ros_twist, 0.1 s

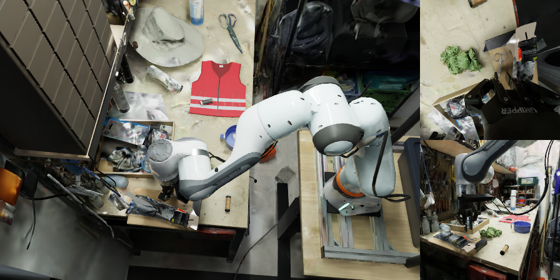R 646 97 69, -1 -1 -100, 36 93 -1, 27. Camera 475 493 1265, 4 -46 -89, -100 -9 0

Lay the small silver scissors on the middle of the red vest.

twist: {linear: {x: 0.004, y: 0.001, z: -0.001}, angular: {x: 0.01, y: -0.04, z: -0.06}}
gripper: {position: 0.027}
